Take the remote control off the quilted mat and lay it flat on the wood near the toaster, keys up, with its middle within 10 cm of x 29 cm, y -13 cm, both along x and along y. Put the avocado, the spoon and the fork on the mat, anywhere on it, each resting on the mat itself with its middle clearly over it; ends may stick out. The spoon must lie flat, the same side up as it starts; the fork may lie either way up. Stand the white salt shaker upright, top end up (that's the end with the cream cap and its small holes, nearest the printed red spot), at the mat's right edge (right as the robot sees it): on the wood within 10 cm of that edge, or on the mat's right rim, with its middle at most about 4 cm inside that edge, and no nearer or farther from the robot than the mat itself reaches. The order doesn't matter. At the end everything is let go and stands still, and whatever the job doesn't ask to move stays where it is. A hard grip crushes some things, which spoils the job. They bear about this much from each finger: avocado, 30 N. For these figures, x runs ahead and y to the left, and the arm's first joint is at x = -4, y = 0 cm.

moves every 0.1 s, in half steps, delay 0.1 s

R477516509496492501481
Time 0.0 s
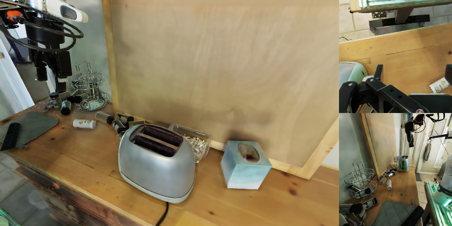C535 R422556352486598484416497554087e356495273

R455532521490486499481
R432544530486478500483
R440540529488480500494
R438542529488480498500
R438544531488482498500
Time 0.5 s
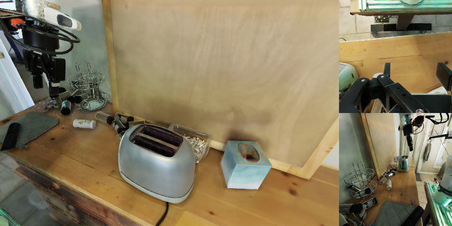C535 R414561355487597477412499547068e356495273

R430548534488480498500
R442542531490484497500
R440544531490484499500
R436544534488484500500
R429548537488482500500
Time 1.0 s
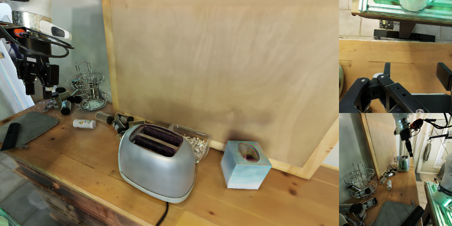C535 R402569360492594467406504533068e357494277

R438542533490484499500
R436544536490484499500
R434544536488484500500
R427548539488482500500
R438542533490486499500
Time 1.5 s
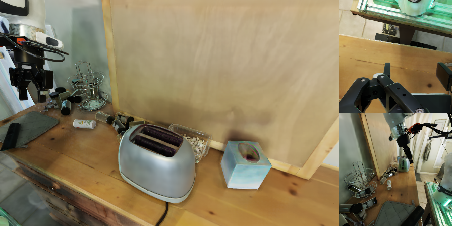C535 R390577365498591458402506520068e359493283

R434542536488484500500
R432544536488484502500
R425546541486482502500
R437536539490486501500
R435536542488484500500
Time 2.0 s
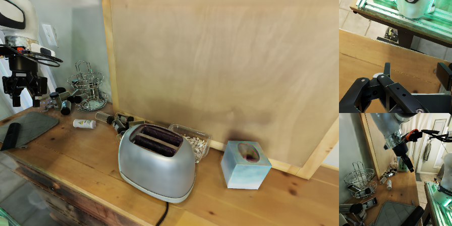C535 R380585369503587451401508507068e360492290

R432538544488484500500
R424542547486482500500
R438534543488484500500
R436538544488484500500
R436538546488482500500
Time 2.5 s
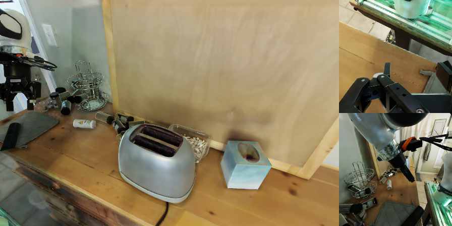C535 R366594374510582444401507493068e362493303

R432542548486480498500
R444534545488484498500
R444536547487482496500
R442538547485480494500
R436540548485478494500
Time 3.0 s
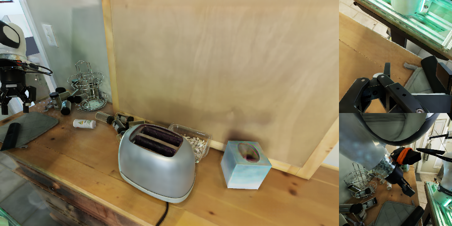C535 R354602380516578440402505480068e362496317

R445532540485482494500
R443532541485482494500
R444534543483480494500
R438536545483478494500
R446530542485482494500
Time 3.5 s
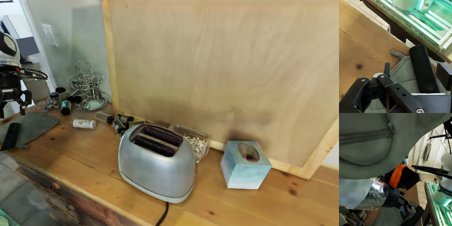C535 R343610385524573436406503467068e361502332

R449528540487484494500
R457522537489486494500
R465516535489488494500
R470512531491490495500
R474508528493492495500
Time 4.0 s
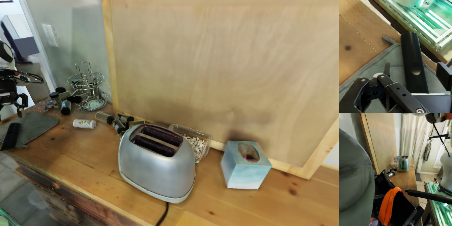C535 R333617390532568434410500457068e358511344

R479506525495492495500
R483502523495494495500
R485500520497494494500
R486500518497494494500
R486500518497494494500
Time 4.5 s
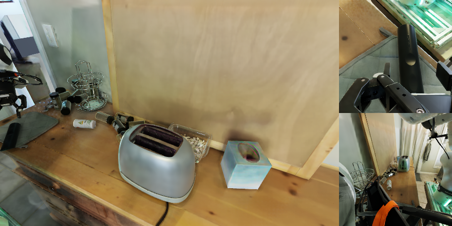C535 R329620392534566433411499453068e355516350

R490498516497494494500
R494496513497496494500
R500494512
R501492510
R503490510
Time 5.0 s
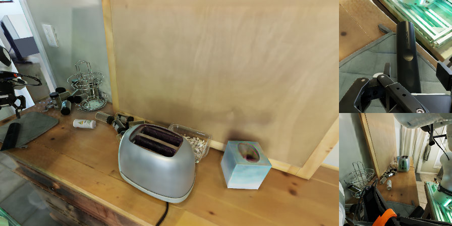C535 R327621393536565433412498452068e354518352

R503490510
R501492508
R499496504
hold
hold
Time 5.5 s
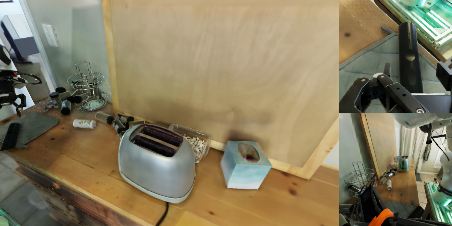C535 R328620394538564433413500451068e354519352

hold
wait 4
R501520496
R503538492
R502552488502502502500
R502558488
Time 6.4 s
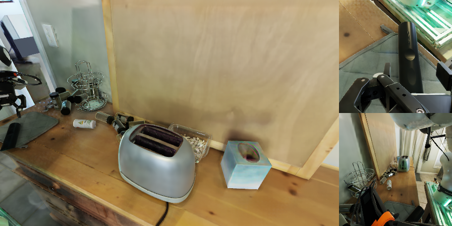C535 R327621394538563432413500451068e354520353

R503544490
R507536491
R507530493
R509530493
R509530493
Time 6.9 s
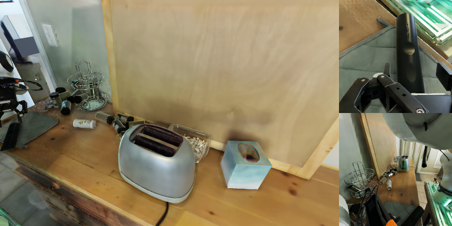C535 R327628392538563432413500451068e354522355

R511532492
R509530493
R509528495
R508526497
R508520497
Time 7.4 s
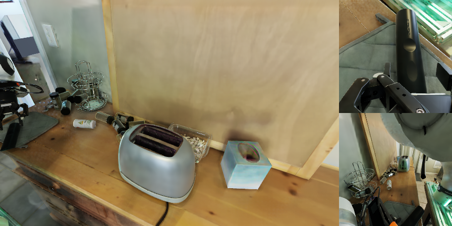C535 R327631391538563432413500451068e354522355

R508516497
R508512499
R508512499
R508512499502502502460
R508508497502502500460
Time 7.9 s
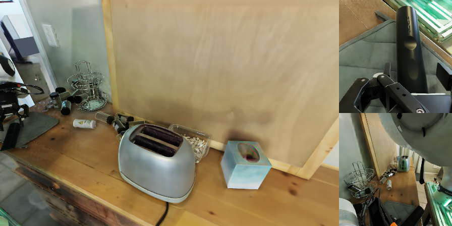C535 R327632392537563432413500452068e354523356

R506504497502500500460
R502500498502500500460
R500496498500500500460
R500496498500500500460
R500496498500500500460
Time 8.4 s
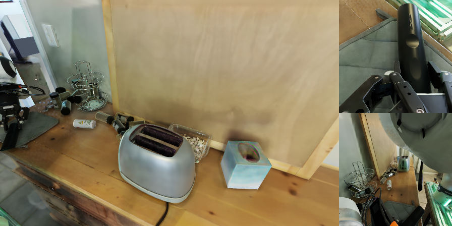C535 R328634391537564433412500452043e354523356

R500496498500500500460
R500496498
hold
hold
hold
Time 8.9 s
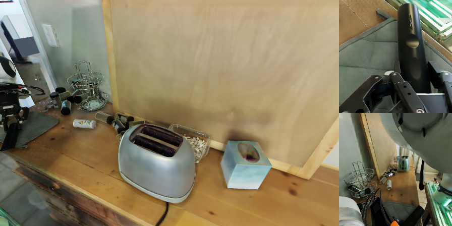C535 R328633391537564433412500452043e354522355

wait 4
R511484494511510492490
R521470489522518485490
R538458484531524477490
R550448481535528475490
R559446477537530474490
R563448477537532474490
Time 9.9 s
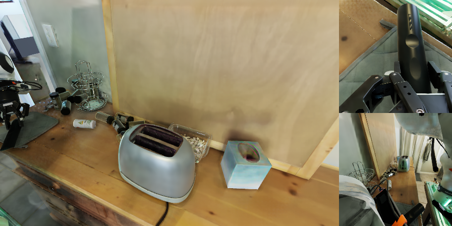C535 R334628391538569438409517463043e355515348

R565452474539532474490
R565454474538532472490
R565456474538532472490
R565458476538530472490
R570460480538530472490
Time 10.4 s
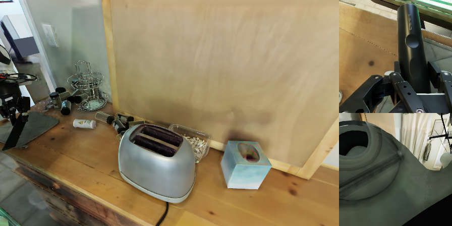C535 R346619388539575447409539488043e358503333

R572464481540528470490
R576466483540528468490
R578468483540526468490
R580470480540526468490
R584472480540526468490
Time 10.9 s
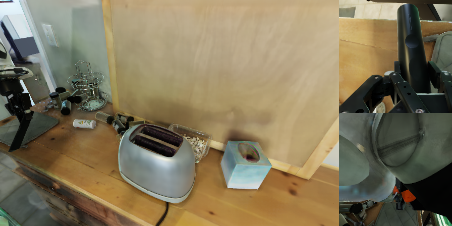C535 R358612384543579456418555517043e359496318

R586476477540526468490
R588478477540526468490
R588480477538526468490
R588482477538526468490
R588484479538526468490
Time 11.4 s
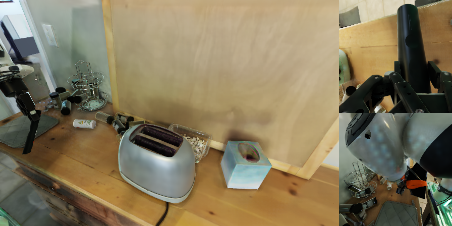C535 R373609380551579465435562545043e360493304

R588484479540524468490
R588484479540524468490
R588482479540524468490
R588482479538526468490
R588480479538526468490
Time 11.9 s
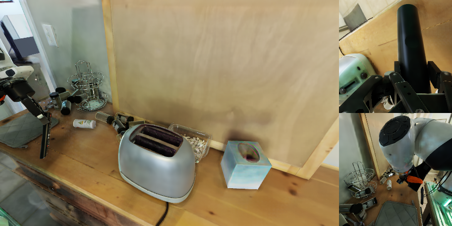C535 R389606374560575472458559569043e360492293

R588482481538526468490
R588482483538524468490
R587482483538524468490
R587482483538524468490
R585482484538524468490
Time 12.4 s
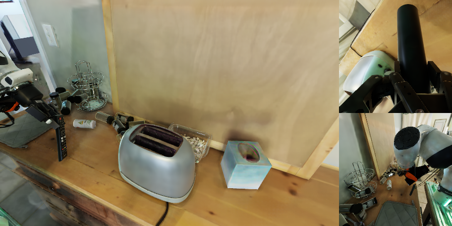C535 R404604369568569476483547587043e359493284

R585480484538524468490
R585482484538526468490
R585484484538526468490
R584490482536526469490
R582494480536524469490
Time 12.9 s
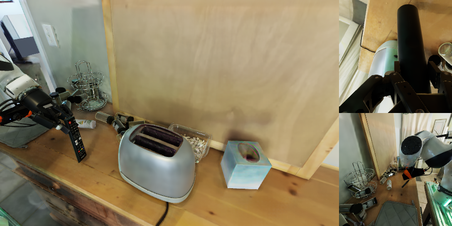C535 R418602364576561477506528596043e356494280

R581504474536524469490
R581510470536524469490
R546518485525516478490
R512524502514508486490
R477530524505500493490
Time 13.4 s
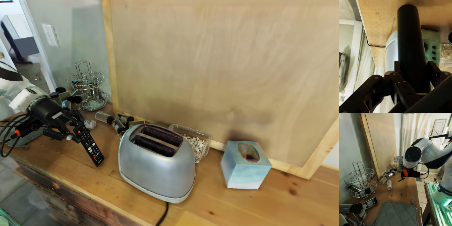C535 R431604356582552475527503596043e355494281

R457534537
R435550542501496504490
R420564544501498510490
R431562538502500514490
R432574536503502520490
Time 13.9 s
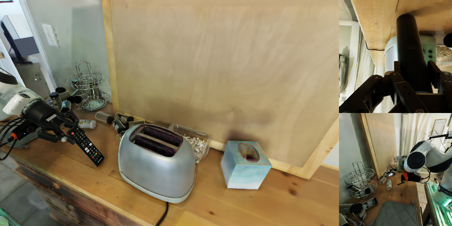C535 R424607358583551478526498596043e355493284

R430582534502502526490
R442574531501502524490
R442576531501502524490
R444574532502500526490
R446572532502500526490
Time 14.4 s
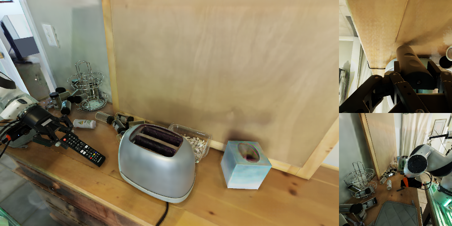C535 R414618361577560480527498596043e357493289

R452568529501500524490
R461558526501500520490
R467552525501500518490
R473544522500502516490
R477540522500502514490
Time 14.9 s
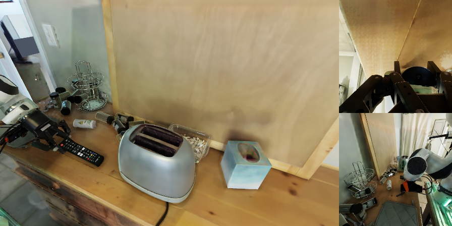C535 R408627363570569482526499596043e359492294

R481532519500502512490
R483530519499502510490
R484530518499502508490
R484532518499502508490
R486532518499500508490
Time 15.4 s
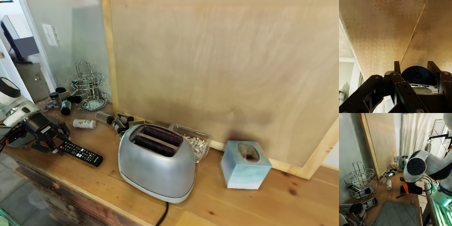C535 R406631363567572482527499596043e360492297

R488528518499500506490
R493522519
R495516519
R497514521
R497512521
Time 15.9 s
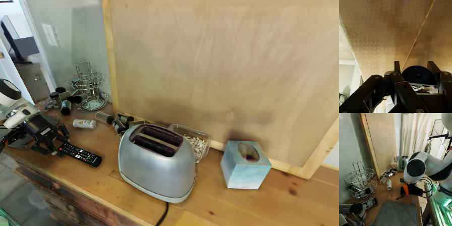C535 R405633363565573482527499596043e361492299

R497512521
R497512521
R498508516
R500506512
R501502506
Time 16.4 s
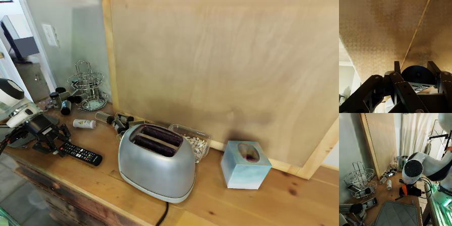C535 R404634365564574481528500596043e362492301

hold
R502496500
R502494498
R502494498
R501494496
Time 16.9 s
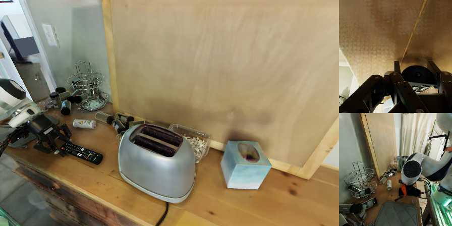C535 R404635366564575481527501596043e363493303

R501494496
R501494496
R503494495
R503494495500500500521
R503494495500500500521
R501496494500500500521
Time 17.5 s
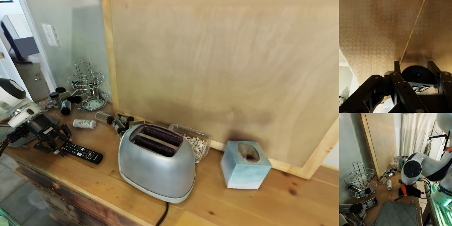C535 R404635366564575482527500596043e363493303

R501498494500500500514
R499500494498500500505
hold
hold
hold
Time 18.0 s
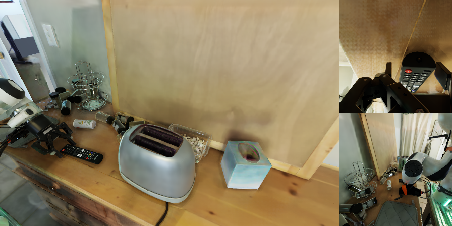C535 R404634365565574482527500596064e362492301

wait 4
R479464507498492498500
R462424514497484496500
R457414541499482496491
R465416566503480495491
R478436570503484495493
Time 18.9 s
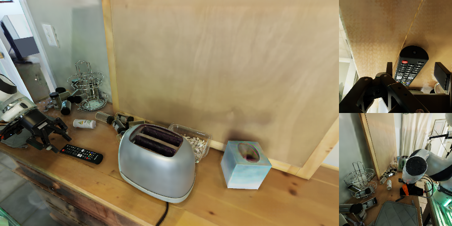C535 R401629367566574484522502598062e359492297

R487460577500490498500
R490478586498494498500
R491486594498494500500
R493494604498494498500
R495498608496492499500
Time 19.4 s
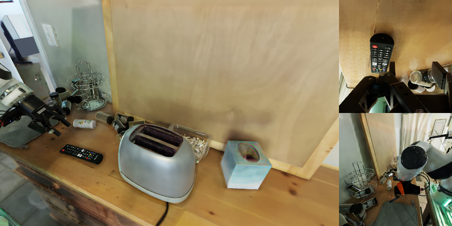C535 R397619382568572492513499599055e359492296

R499500605495492497500
R500502583496496499500
R500508573497496496500
R501510564497494496500
R501510561499494496500
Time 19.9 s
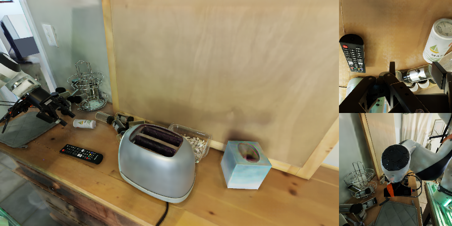C535 R396618396569572494509500600055e362493308

R502508554
R501508548499496496500
R502506542
R502506538
R503506536
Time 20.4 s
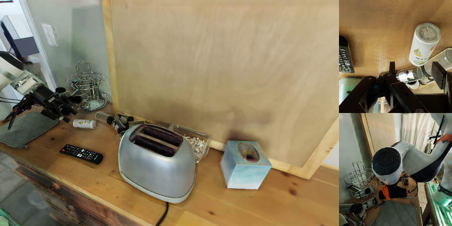C535 R395619402570572496506500600055e364495313

R503506536502498498500
R503506534
R504504528
R503504522
R505504518
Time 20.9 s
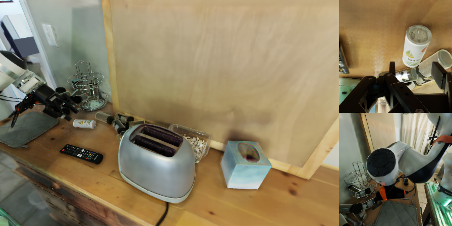C535 R395619405570572496505500600055e364495316

R504502516
R504502516
R504502514
R504502512
R503504508
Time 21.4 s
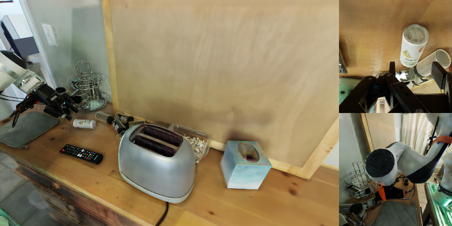C535 R395619407570571497504500600055e365496317

R503502504
R500502502
hold
hold
hold
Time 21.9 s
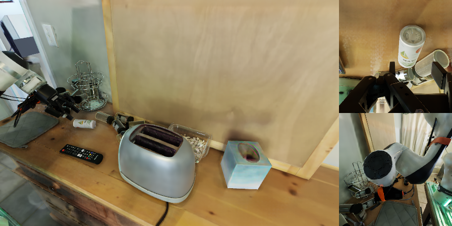C535 R395620408570571497504500600055e365496319

hold
R508522499
R514540498
R514544498
R512550498
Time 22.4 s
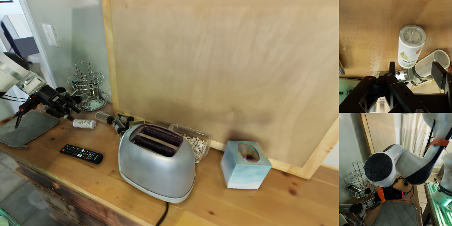C535 R396621408571570497505500600055e366497320

R510548501
R508544503
R507540505
R507534505
R505530505
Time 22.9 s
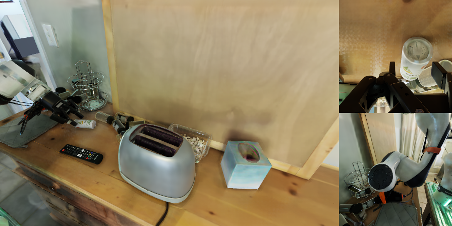C535 R398628407572569496505500600055e368499325

R505528505
R505528505
R505524505
R503520506
R503518506
